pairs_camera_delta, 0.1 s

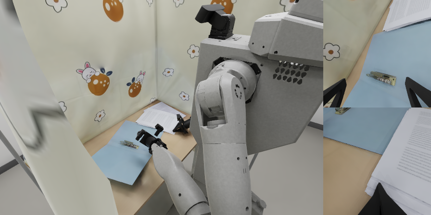R 92 168 1191, -84 47 28, -4 -56 83, 0. L -101 172 980, -43 -15 89, 70 56 44, 89. Camera 830, 0 -83 -56

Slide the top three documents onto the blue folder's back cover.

R: position x=+0 y=+0 z=+0 | L: position x=+0 y=+0 z=+0
